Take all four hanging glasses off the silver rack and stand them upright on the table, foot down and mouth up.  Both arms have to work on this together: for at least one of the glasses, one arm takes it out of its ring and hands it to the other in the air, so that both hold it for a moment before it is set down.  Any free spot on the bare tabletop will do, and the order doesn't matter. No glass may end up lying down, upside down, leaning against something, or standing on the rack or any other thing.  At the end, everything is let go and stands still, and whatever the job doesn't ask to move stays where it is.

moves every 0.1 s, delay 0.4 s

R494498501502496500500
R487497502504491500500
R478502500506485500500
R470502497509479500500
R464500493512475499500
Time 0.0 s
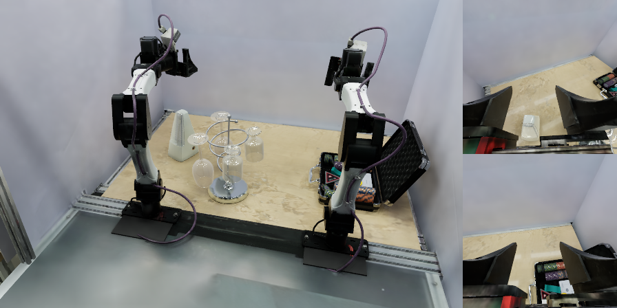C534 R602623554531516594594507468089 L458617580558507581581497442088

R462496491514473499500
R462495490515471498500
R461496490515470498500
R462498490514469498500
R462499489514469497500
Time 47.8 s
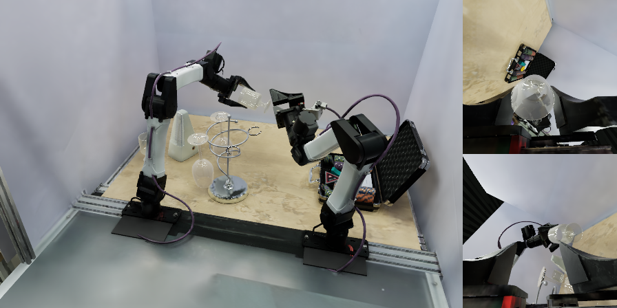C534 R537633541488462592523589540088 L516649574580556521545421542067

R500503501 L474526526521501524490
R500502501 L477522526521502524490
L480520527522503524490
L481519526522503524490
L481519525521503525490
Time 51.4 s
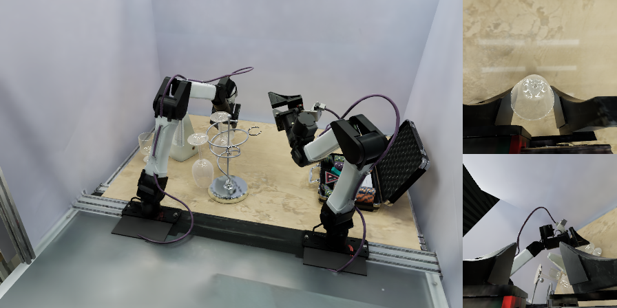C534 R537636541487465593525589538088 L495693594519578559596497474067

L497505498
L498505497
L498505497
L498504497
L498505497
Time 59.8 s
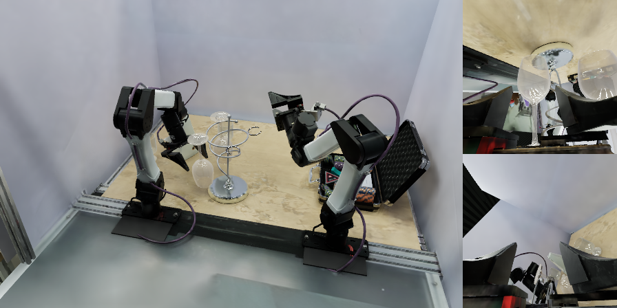C534 R537635541487464593525589538088 L468686516537590477569490572087

L507508496
L505507499
L504507498501499500500
L503507497
L503508494501500501500
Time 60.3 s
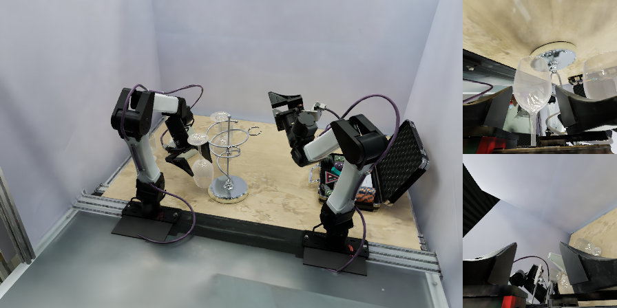C534 R537635541487464593525589538088 L471690513536590477569491572087

L502507495
L501505498
L500504501
L499504502
L499505502
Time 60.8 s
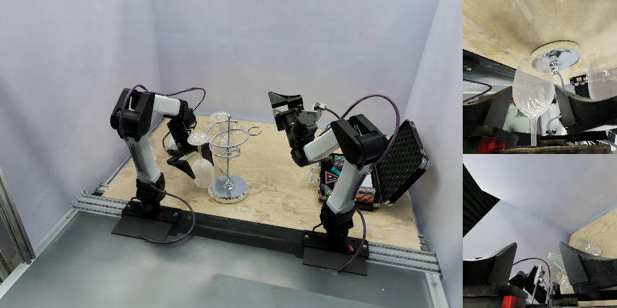C534 R537635541487464593525589538088 L473691511536590475569492572087

L499505502
L499504502
L499502502
L499501502
L499501501
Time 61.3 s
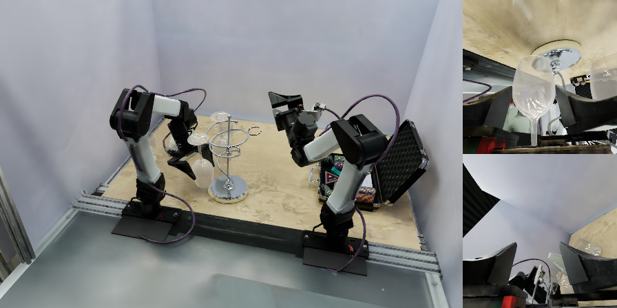C534 R537635541487464593525589538088 L473692511536590475569492572087

L499501500
hold
hold
hold
L499500500500500500474
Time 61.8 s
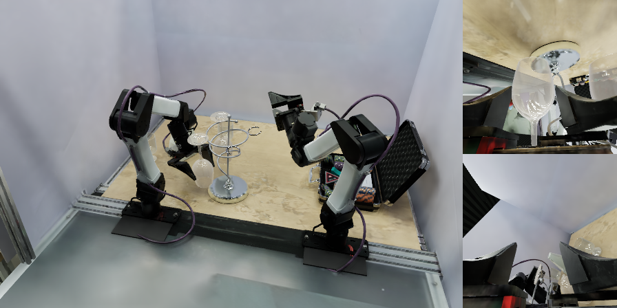C534 R537635541487464593525589538088 L473692511536590477569491572087

L499500500500500500474
L500500499500500500481
L500500499500501500486
L500500499500501500486
L500500500500500500486
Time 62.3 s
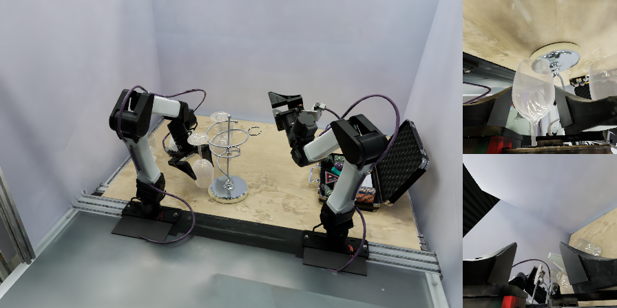C534 R537635541487464593525589538088 L473692511536591477569491572081

L499500498498500500490
L498500496
L497496495497501501490
L496492494497501502490
L492489495498501502490
L490485498
L487484500
L485483501
L483485499502503498490
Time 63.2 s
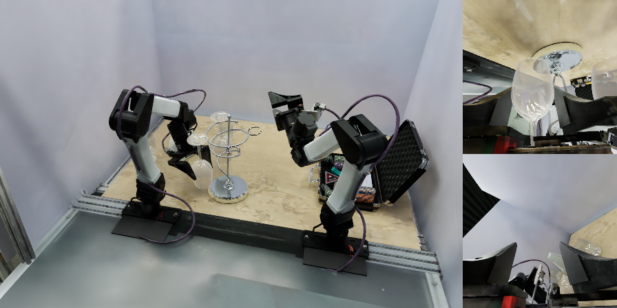C534 R537635541487464593525589538088 L472692510534591476569493572076

L481487496502505498490
R498504500498499499500 L477489495502505498490
R495508501497498499500 L474491494501505498490
R498507502494496500500 L480490496501504496490
R500506503492495501500 L489488498501503494490
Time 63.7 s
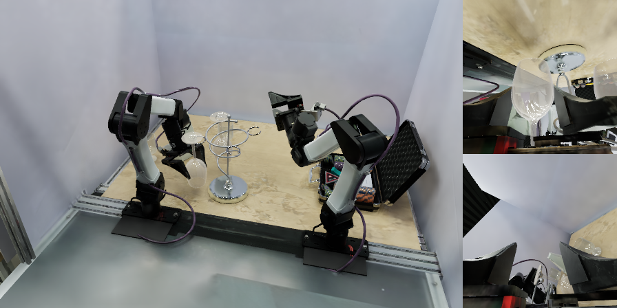C534 R537635541487464593525589538088 L467690509533591476568495574076

R503500504487491503500 L499483511506505492490
R506491503485488505500 L505478525511506490490
R505492501488490504500 L507478526511505490490
R500499501486488503500 L510473532513505490490
R495511502483486502500 L511471535512505489490
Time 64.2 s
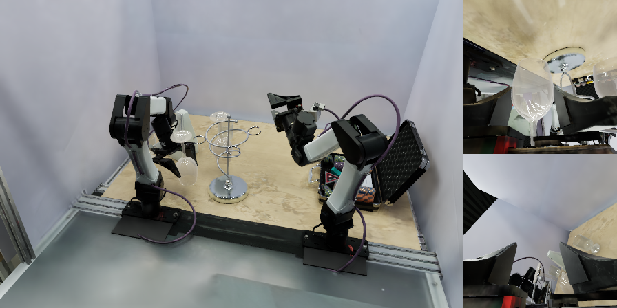C534 R536637541486467593524590535088 L459689509535591478568492573076

R495514504481485502500 L513466540514506489490
R498507502482485502500 L513462543515506488490
R498503499482484503500 L513461540515507489490
R496502497483483503500 L513461538514507489490
R496504496482483503500 L513460538514507489490
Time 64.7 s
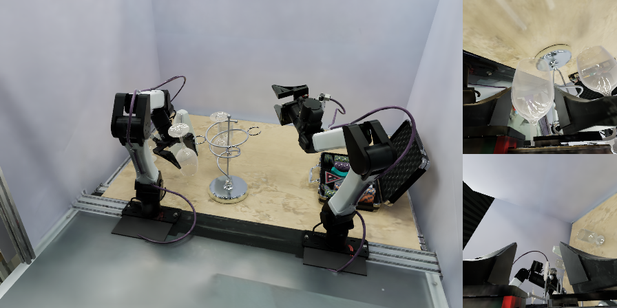C534 R539631543478477595516595527088 L459683516538591487570480568076

R495506496482483502500 L513459537513508489490
R494506495482483502500 L513459535513508489490
R494507496482483502500 L513458535514508489490
R494511497481483502500 L514459535515508489490
R495513497480483502500 L514458536515509489490
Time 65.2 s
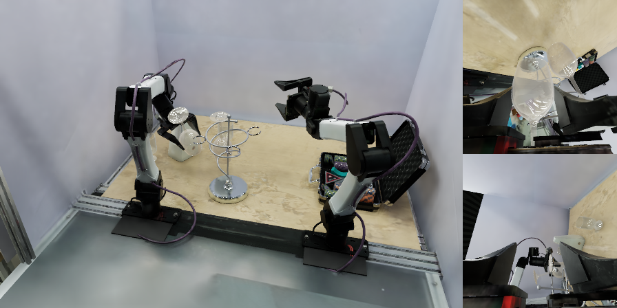C534 R540630545464494593510599511088 L462671532545589502572462557076

R495512497480483502500 L515457536516510489490
R495510495481483503500 L516456536517511489490
R495508494482483503500 L517457533517511489490
R495508494481483504500 L519456531517512489490
R496507494481483504500 L521455530517514489490
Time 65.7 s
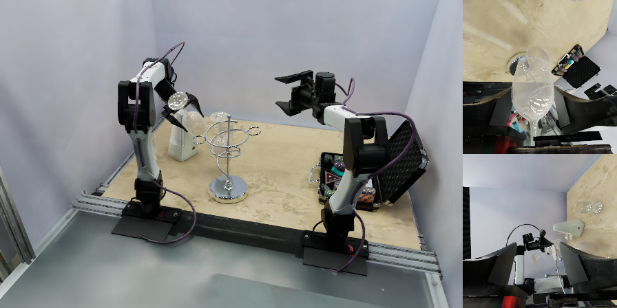C534 R540628546449508586508600496088 L465658545552585513573448544076

R496507493482484503500 L521459527516514490490
R496508492481483504500 L525461525517516490490
R495508492481481504500 L529462523518517489490
R496508492484484504500 L526468518515515490490
R496508491482483505500 L534472511515518489490
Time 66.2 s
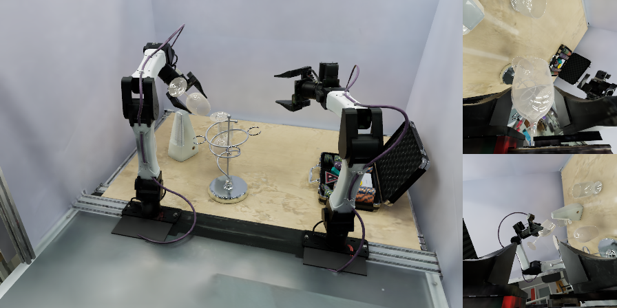C534 R539627548436519575507598481088 L468646557558578522573438529076

R496507489480482506500 L542477505514521489490
R496504490485485505500 L537481502511518490490
R497505490485486505500 L540485496510518489490
R496507488484486506500 L540490490509518489490
R497502491484486507500 L543491487510518488490
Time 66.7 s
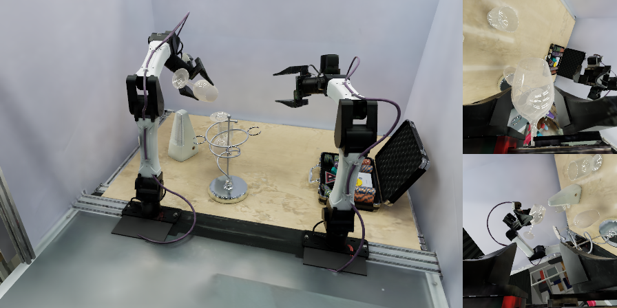C534 R538627549423529557508593463088 L476636565567570525571430506076

R496502492483486508500 L548493483510520487490
R494504490481485509500 L549490480512520485490
R493503488481486510500 L544484481514519484490
R491502488482487510500 L544477482517518482490
R490502487484489510500 L541471485518517481490
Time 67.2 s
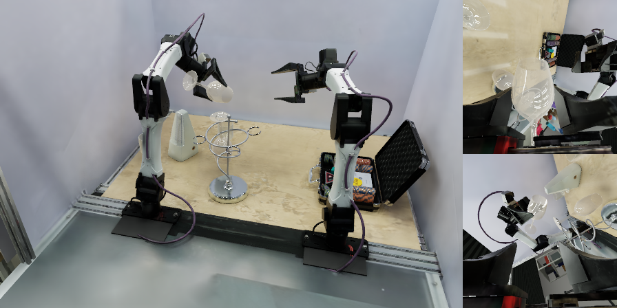C534 R537626550415532543509588453088 L488636562574566515567427491076

R489499488487490509500 L538469487518516481490
R489498488490491508500 L530470491515513483490
R488499489492493506500 L525471492514511484490
R488500489494494505500 L521472493513510485490
R488501490495495504500 L520473492512510486490
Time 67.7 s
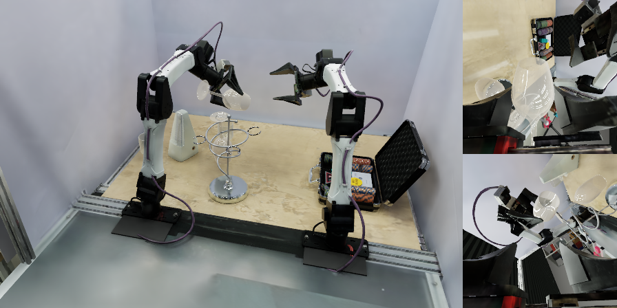C534 R536627552409532527509579439088 L505640555581558503557422474076

R489502491495496504500 L519472491511509486490
R490502492495497504500 L517472491510509487490
R491503493494497504500 L515474492509508488490
R493502492495497503500 L511473493508507489490
R494499491496497503500 L511475493508507490490
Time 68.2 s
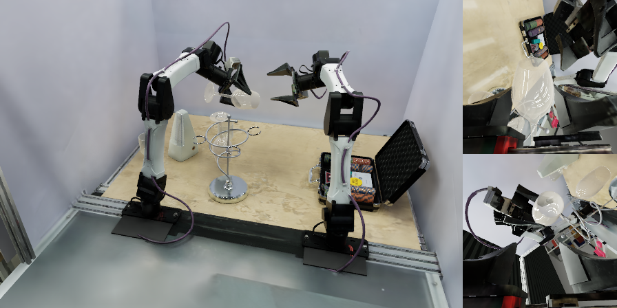C534 R533627551408531522510577437088 L512639553586551500548420463076

R495499491496497503500 L512477492507507490490
R495499491496497503500 L511478492507506491490
R495499491496497503500 L510478493507506491490
R495499491496497503500 L507479495506505491490
R496499492496498503500 L505479496506505492490
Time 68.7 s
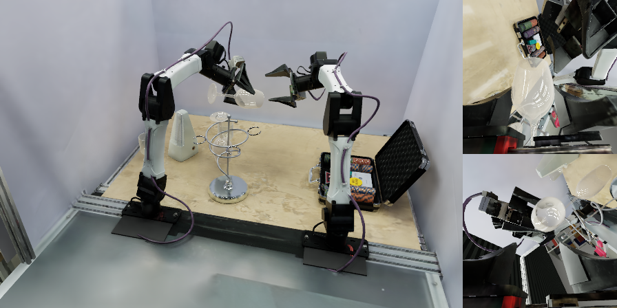C534 R531629551407531522510576436088 L516638552588548498543420458076

R497499493496498503500 L505480496505504492490
R499498494497499502500 L505480496505504492490
R500494495 L504481496505504492490
R500494496 L503484496504503494490
R500495496 L501487496503502496490
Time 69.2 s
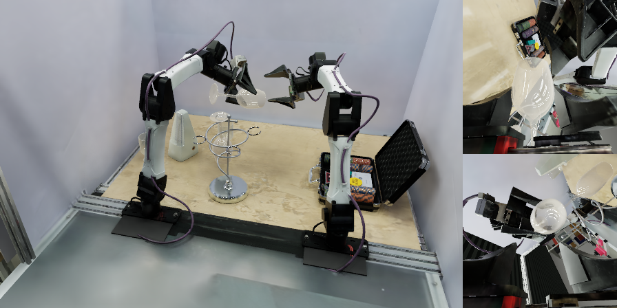C534 R530629551407530520510575434088 L517637551588547498541420456076

R500497498 L500492497
L500497499
R500502501
R500503501 L500502502
R500503501 L500502502
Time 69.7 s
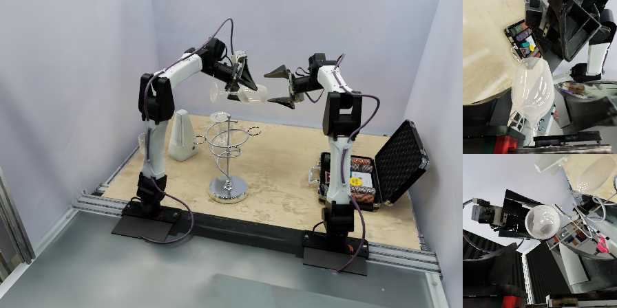C534 R530628549406529519510574434088 L518633550591541496534420451076

R500503501 L500502502
R500503501 L500502502
R501502501 L500501502
R500502501 L500501502
L500501502
L500501502
L500502502
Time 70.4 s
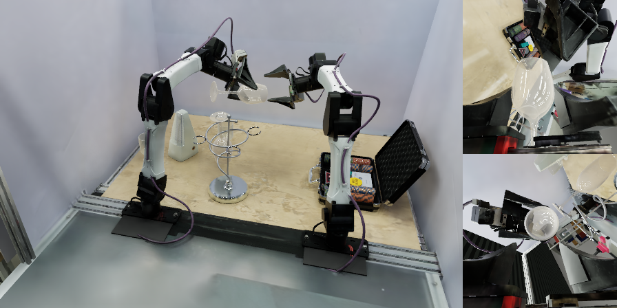C534 R530628549406529518509574433088 L518632550591540496533420451076

L500502501
L500503501
L500503501
L500503501
L500503501
R497502506502502499500 L500502501
R493503512503505499500 L500502501
R483506513503506499500
R477504512505507499500
R481497510506506499500
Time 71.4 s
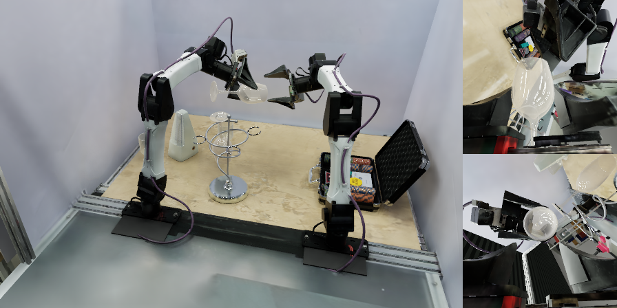C534 R530628549406529518509574433088 L518632550591541496534420451076

R483493509507505499500
R487493510507504500500
R488498508505503499500
R488499506504502499500
R490498506504502499500
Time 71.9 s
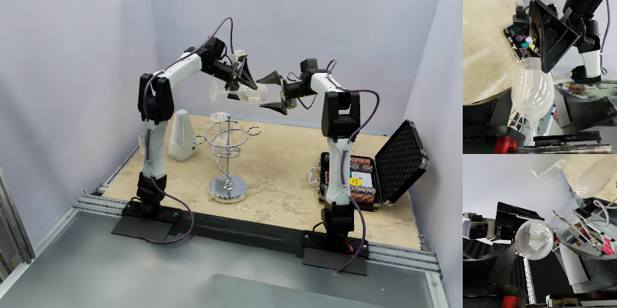C534 R523634550407530520508571431088 L518632550591541496534420451076

R494498506503502499500
R495500505502502499500
R494501505
R492503504501501499500
R493503504
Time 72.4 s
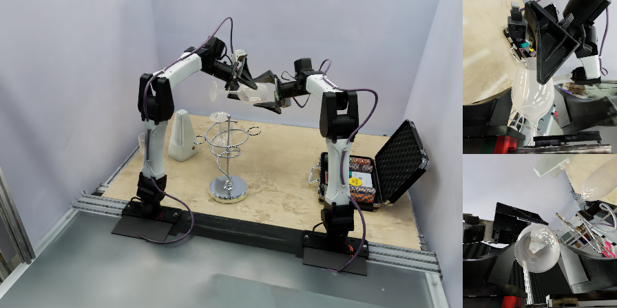C534 R518634551407529521507573432088 L518632550591541496534420451076

R496502505
R499502506
R500503507502502499500
R500503507502502499500
R500503506
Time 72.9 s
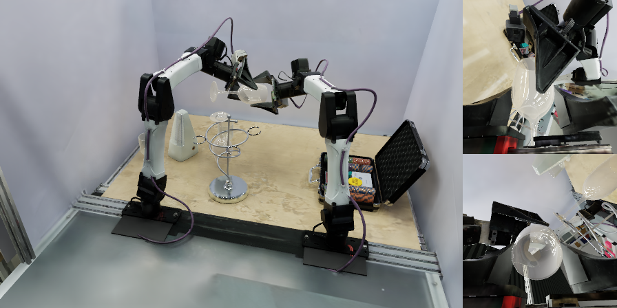C534 R515634550406529520508573432088 L518632550591541496534420451076

R500503506
R500503504
R500503503
R500503502
R500503501
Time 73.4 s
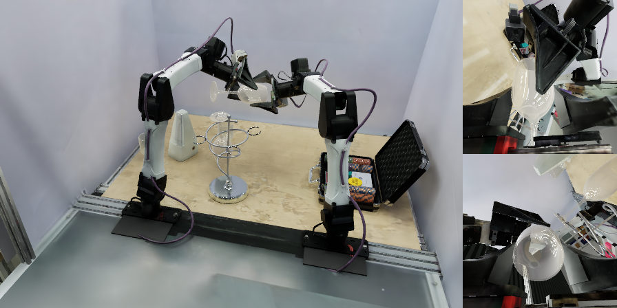C534 R515634551406529521508574433088 L518632550591541496534420451076

R500503501
R500502501
R500502501
hold
hold
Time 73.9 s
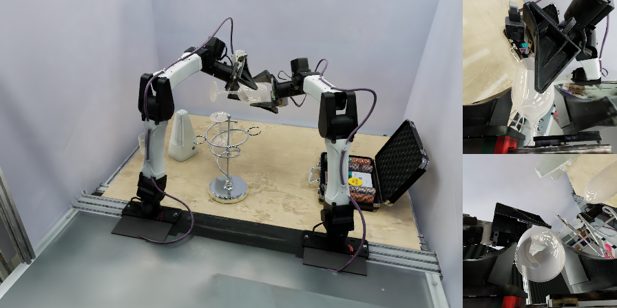C534 R515634552407529522507574434088 L518632550591541496534420451076

hold
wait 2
R500499499500500500473
R500499499500500500473
R500499499500500500481
R500498500500500500486
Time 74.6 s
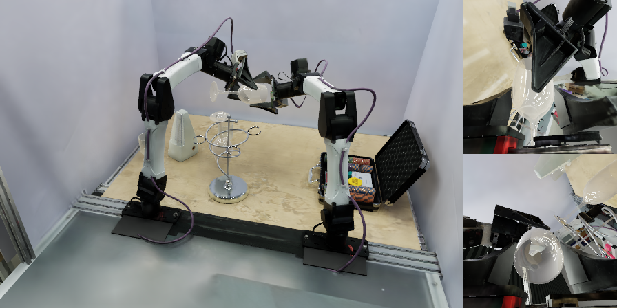C534 R515634552407529522507574433088 L518632550591541496534420451076

R500498500500500500486
R500498500500500500486
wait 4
L500501499500500500514
L500501499500500500512
L500501499500500500511
R500496500
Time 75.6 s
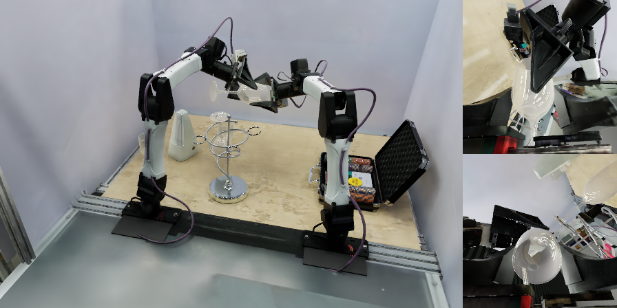C534 R515635552407529522508574433076 L518632551591541497534420451076

R500494499
R500493499503500501490
R500495499
R500495499 L500501497499501500500
R500495499 L499501495497502500500
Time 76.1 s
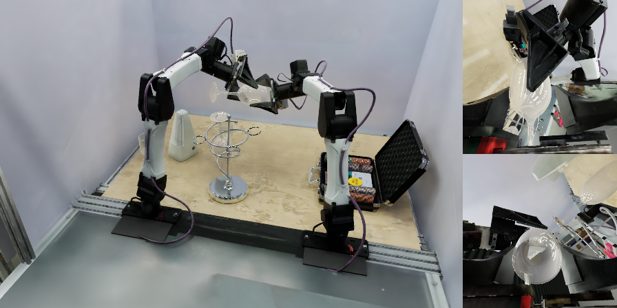C534 R515636552407531521508572431076 L518632551591541497534420451087

R500496498 L491500495497502501500
R500497498 L484498495496502501500
R500497498 L472492497497502501500
R500498497 L462485499
R501501497499500500490 L463477506503500497500
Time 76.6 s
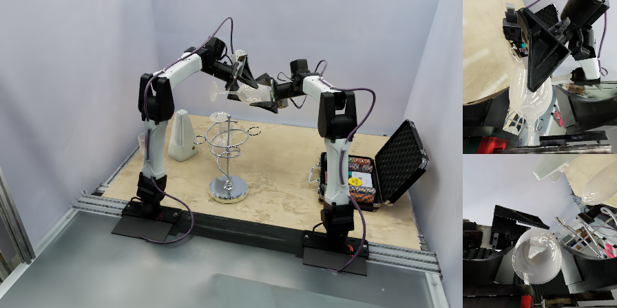C534 R515635553407530522508573432076 L518632550591541496534420451087

R501504496497500499490 L469475508507500495500
R507506499498501496490 L473477513509497492500
R513507502498502494490 L472475518511495490500
R523505507501502490490 L465473521513492488500
R531502513505503487490 L460473521515490487500
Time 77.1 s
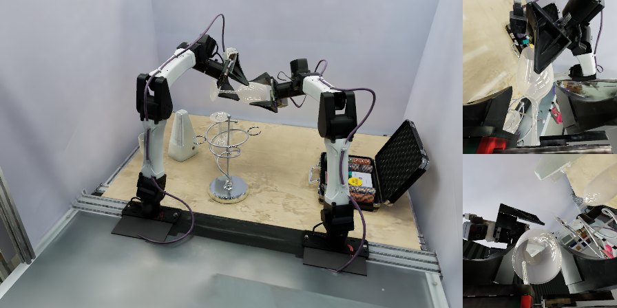C534 R515635553407529522507574433076 L509629552591541496535419454087

R532505516506502486490 L464477516513491489500
R537519513504502483490 L464479514514491489500
R538528508503501480490 L463480515516491489500
R534529504501501481490 L467485512514493491500
R534527501504500480490 L464484511518492491490
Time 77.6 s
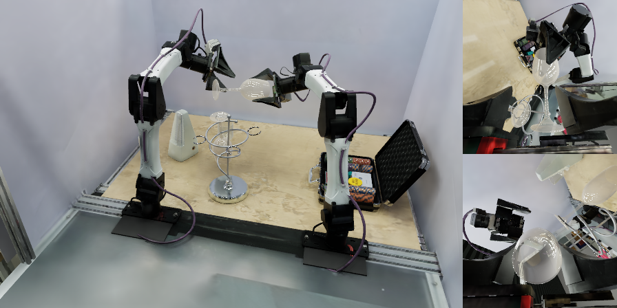C534 R519630554409534525511577437076 L496624560594533511533421449087

R535525499507499478490 L462484509521493492490
R527523499505498483490 L470489505517495494493
R526525501507498481490 L469490503520495495492
R525527502508497480490 L470494500523496495493
R523526504511496478490 L468505496526496496488
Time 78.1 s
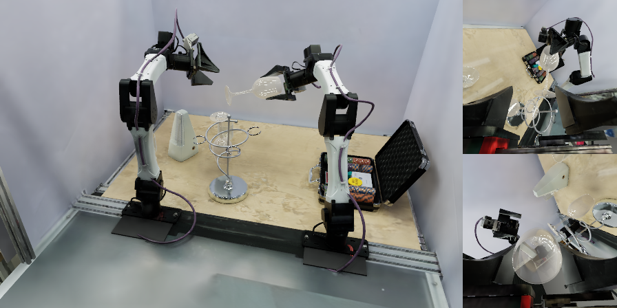C534 R530632557417547532525581446076 L483621564594520527533426441082

R520524505512495478490 L467507496530496498492
R517525506512495478490 L475510493533499500487
R514526506512494477490 L482516490534501502492
R514528507512494476490 L489524488533504504488
R511527504512493475490 L494529486532505505492
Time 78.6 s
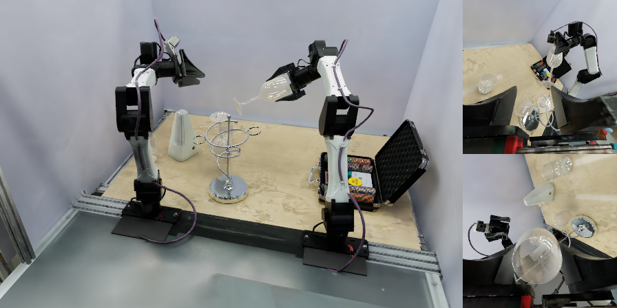C534 R537634557427557538543581461076 L470623564592508538535439429068

R507522502509494480490 L497519490526504504494
R507520501508494481490 L501520488524505504492
R508515500510494481490 L504521487523505504493
R508511499511494481490 L507529486520506504495
R508511497511494481490 L509535484518507503492
